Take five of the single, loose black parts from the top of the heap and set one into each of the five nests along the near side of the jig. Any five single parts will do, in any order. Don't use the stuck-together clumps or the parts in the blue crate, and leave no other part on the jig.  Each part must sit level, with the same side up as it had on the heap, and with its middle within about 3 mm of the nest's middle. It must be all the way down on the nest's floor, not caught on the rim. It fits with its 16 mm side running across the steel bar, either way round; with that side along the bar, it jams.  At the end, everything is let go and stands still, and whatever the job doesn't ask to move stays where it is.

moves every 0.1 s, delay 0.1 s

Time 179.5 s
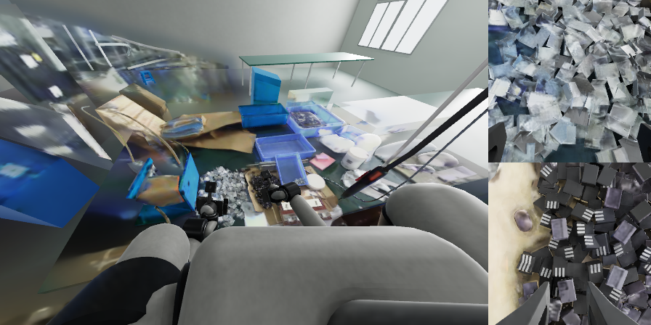C546 R529664347478584549592502538025e575609252 L468651330506565576600500492089e462607211

R501506499500494498500e501498499
R502506500500496498500e495501497
R499507499
R499506499
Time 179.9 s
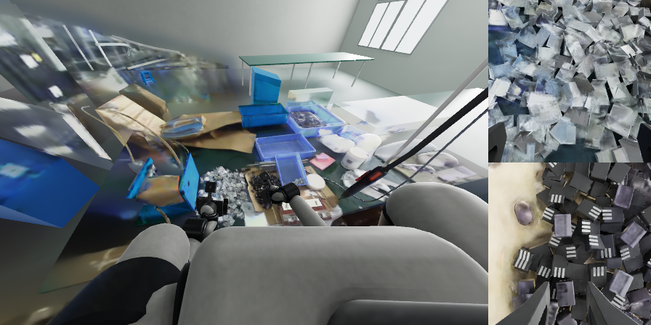C546 R529667346476585547589500545025e575608253 L468651330506565576600500492089e462607211

R501504500
R500500501
hold
hold
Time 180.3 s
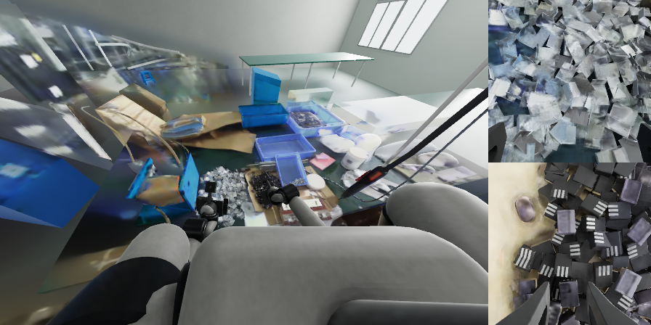C546 R529668346476585547589500545025e575609253 L468651330506565576600500492089e462607211

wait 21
R500499500500500500484
R500499500500500500484
R500499500500501500492
hold
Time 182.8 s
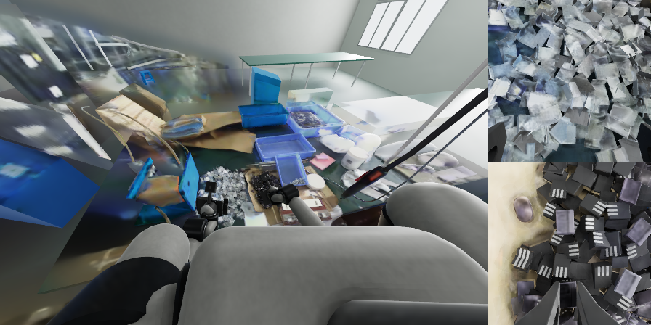C546 R529669346476585547589500545011e575609253 L468651330506565576600500492089e462607211

hold
hold
R501493499
R501486499
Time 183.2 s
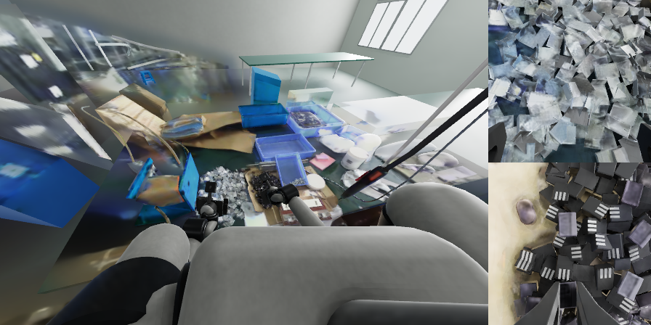C546 R528668346476585547590501544011e575609252 L468651330506565576600500492089e462607211

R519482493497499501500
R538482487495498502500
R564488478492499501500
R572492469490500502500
